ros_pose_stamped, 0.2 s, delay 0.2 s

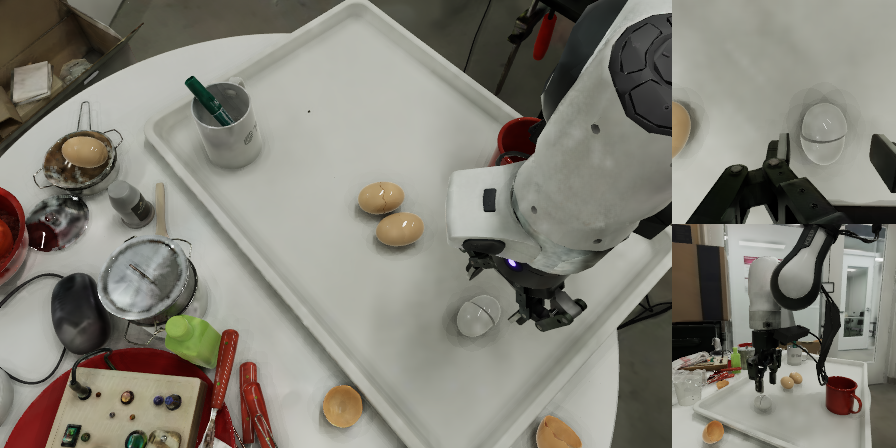R 592 137 78, -2 2 -100, 8 100 2, 61. Camera 841 148 596, -30 -34 -89, -74 67 0
pose: {position: {x: 0.5916, y: 0.1374, z: 0.0784}, orientation: {x: -0.040, y: -0.999, z: -0.009, w: 0.009}}
gripper: {position: 0.0608}

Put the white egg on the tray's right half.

pose: {position: {x: 0.6028, y: 0.1353, z: 0.0773}, orientation: {x: -0.041, y: -0.999, z: 0.001, w: 0.000}}
gripper: {position: 0.0607}
